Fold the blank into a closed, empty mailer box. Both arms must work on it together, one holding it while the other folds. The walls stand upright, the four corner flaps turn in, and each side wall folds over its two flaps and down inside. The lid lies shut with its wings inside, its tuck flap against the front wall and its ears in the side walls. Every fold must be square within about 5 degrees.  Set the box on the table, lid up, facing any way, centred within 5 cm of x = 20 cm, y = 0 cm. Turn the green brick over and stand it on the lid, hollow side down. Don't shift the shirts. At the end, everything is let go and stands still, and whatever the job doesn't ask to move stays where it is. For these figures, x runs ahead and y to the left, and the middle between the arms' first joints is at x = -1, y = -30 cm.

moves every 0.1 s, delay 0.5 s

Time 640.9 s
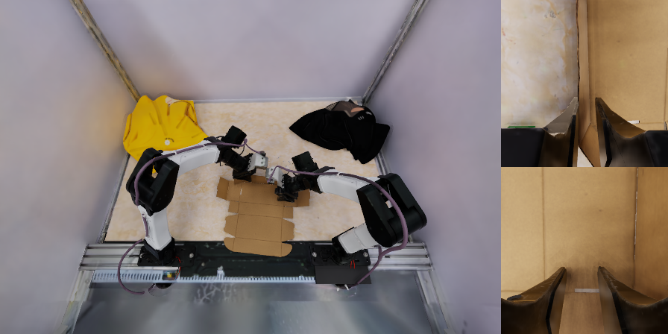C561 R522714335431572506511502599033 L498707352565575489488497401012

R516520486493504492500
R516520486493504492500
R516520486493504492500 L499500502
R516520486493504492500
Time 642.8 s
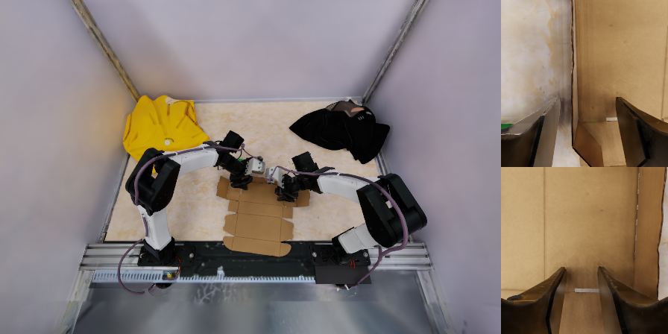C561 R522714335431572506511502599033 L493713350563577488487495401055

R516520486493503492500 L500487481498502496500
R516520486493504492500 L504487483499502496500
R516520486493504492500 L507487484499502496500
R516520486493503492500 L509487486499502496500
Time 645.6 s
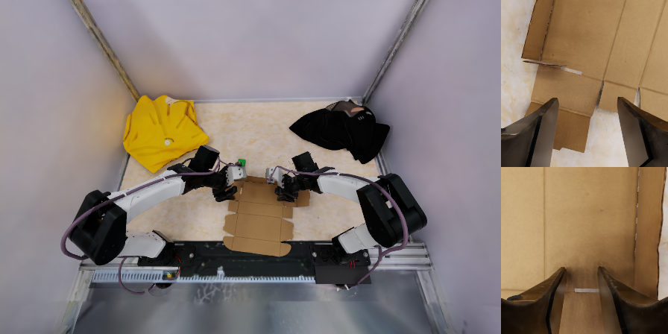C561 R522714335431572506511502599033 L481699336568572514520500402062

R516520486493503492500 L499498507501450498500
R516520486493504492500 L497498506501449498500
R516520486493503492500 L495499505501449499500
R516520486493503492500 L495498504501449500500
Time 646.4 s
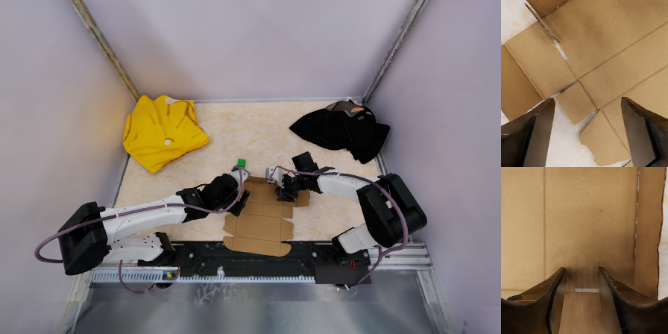C561 R522714335431572506511502599033 L484700328542574553581495442065

R516520486493503492500 L486518511500490500500
R516520486493503492500 L496506510502494500500
R516520486493503492500 L500502509503496500500
R516520486493503492500 L497503508502496501500
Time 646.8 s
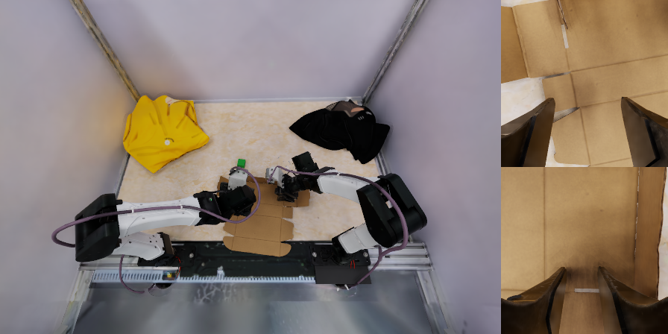C561 R522714335431572506511502599033 L486701325522575563597492475065

R516520486493503492500 L496503508502497502500
R516520486493503492500 L496503507502497502500
R516520486493503492500 L496502506502498502500
R516520486493503492500 L498500504
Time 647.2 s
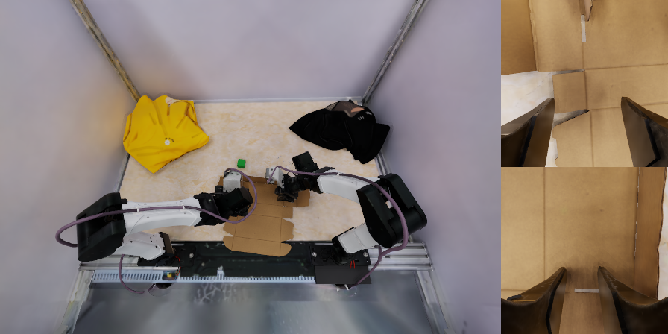C561 R522714335431572506511502599033 L483706326518576563598490484065

R516520486493503492500 L498500502
R516520486493503492500
R516520486493503492500
R516520486493503492500
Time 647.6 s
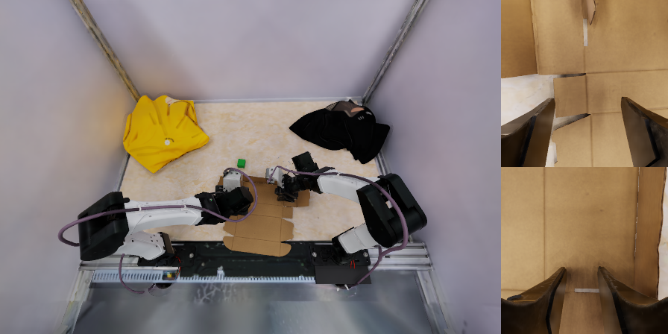C561 R522714335431572506511502599033 L483707327516576563599490486065

R516520486493503492500
R516520486493503492500 L498504499
R516520486493503492500 L497507499500499501500
R516520486493503492500 L496509499
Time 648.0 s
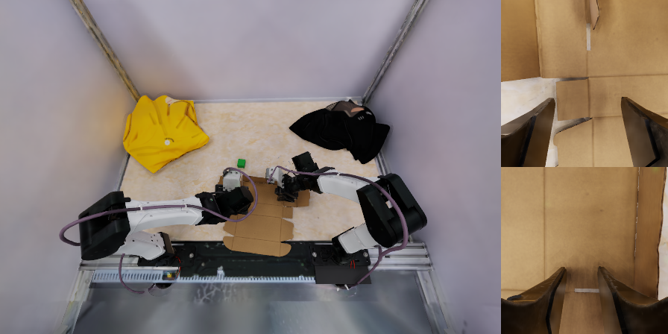C561 R522714335431572506511502599033 L482706328515575565599491487065

R516520486493504492500 L496509500
R516520486493503492500 L498507500
R516520486493503492500 L500506501
R516520486493503492500 L501506501
R516520486493503492500 L501507501
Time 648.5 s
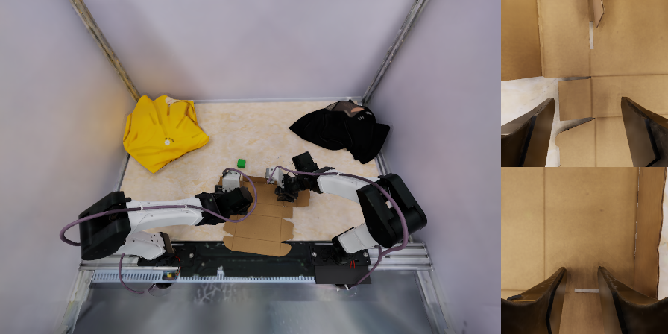C561 R522714335431572506511502599033 L481708328515575565599492487065

R516520486493503492500 L501508500
R516520486493504492500 L502505501
R516520486493503492500 L502503501
R516520486493503492500 L502500501
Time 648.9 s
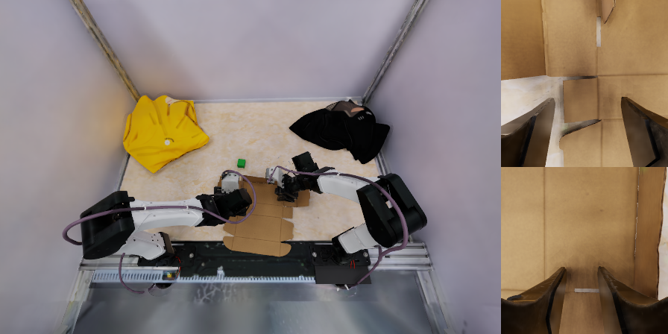C561 R522714335431572506511502599033 L480710328514575565599493488065

R516520486493503492500
R516520486493503492500
R516520486493503492500
R516520486493503492500
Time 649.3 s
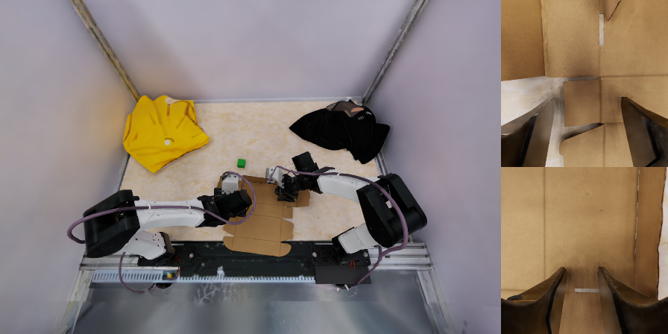C561 R522714335431572506511502599033 L480713328513575565599493488065

R516520486493503492500
R516520486493503492500 L500501500500499500488
R516520486493503492500 L500501500500499500488
R516520486493503492500 L500501500500499500481
R516520486493503492500 L501500500500499499489
R516520486493503492500 L501500500500499499492
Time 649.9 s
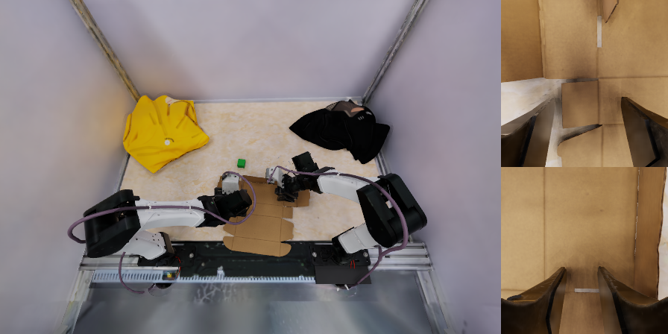C561 R522714335431572506511502599033 L480712328514575565599492488065

R516520486493503492500
R516520486493503492500
R516520486493503492500
R516520486493503492500 L502497499502500500500
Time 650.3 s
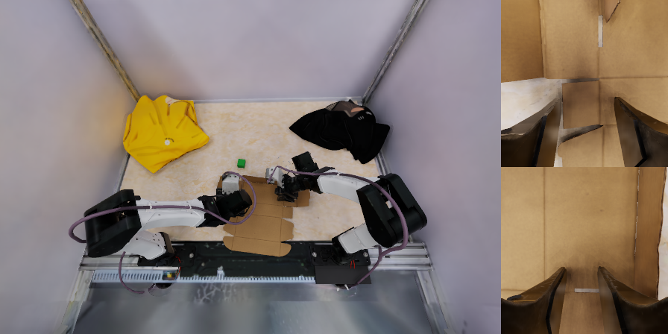C561 R522714335431572506511502599033 L480713328514575565599493488049

R516520486493503492500 L503494499504500501500
R516520486493503492500 L505491499509500501500
R516520486493503492500 L507488499514500501500
R516520486493503492500 L510487498519500502500
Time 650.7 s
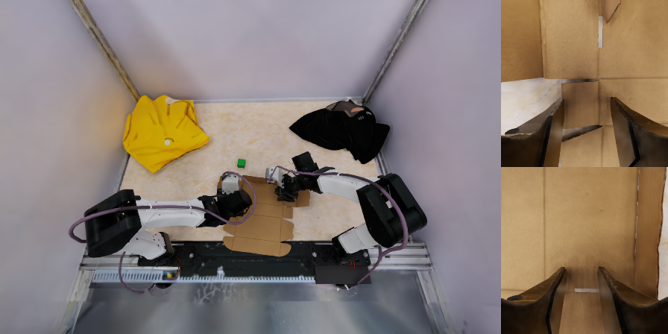C561 R522714335431572506511502599033 L480713328514575565599492489045

R516520486493503492500 L511488499521499501500
R516520486493503492500 L513489500522498501500
R516520486493503492500 L516489501522498499500
R516520486493503492500 L519488501521499497500
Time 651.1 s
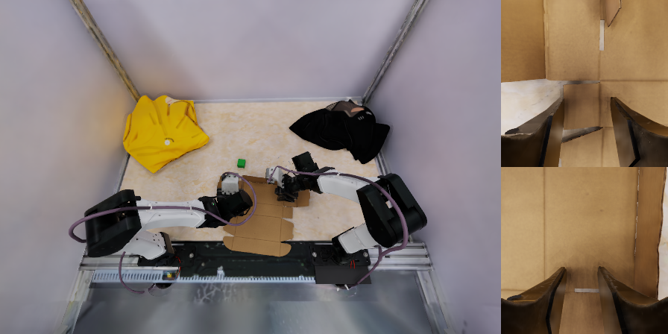C561 R522714335431572506511502599033 L480712328512572569599493490045

R516520486493503492500 L522488501520499495500
R516520486493503492500 L523490501515500492500
R516520486493503492500 L524493502510501491500
R516520486493503492500 L516493502506500493500
